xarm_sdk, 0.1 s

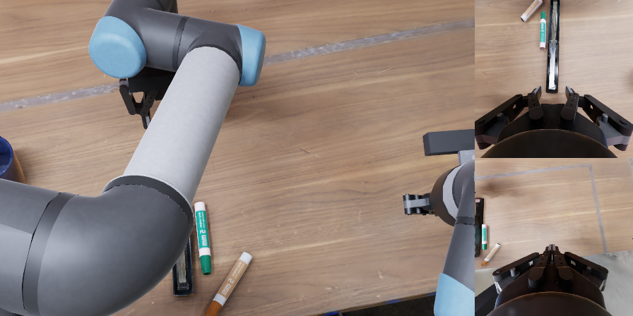R 365 -271 191, 30 -4 -95, -12 -99 1, 1. L 644 67 66, -31 2 -95, 8 100 -1, 54. Camera 33 77 1138, 43 -9 -90, -20 -98 0
right.set_servo_cartesian([364.8, -271.2, 190.9, 179.6, -17.7, -6.9])
right.set_gripper_position(10)
left.set_servo_cartesian([644.2, 66.5, 66.5, -179.6, -18.3, 175.3])
left.set_gripper_position(542)

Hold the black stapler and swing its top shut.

right.set_gripper_position(0)
left.set_servo_cartesian([639.7, 64.7, 53.8, -179.9, -11.9, 174.8])
left.set_gripper_position(541)
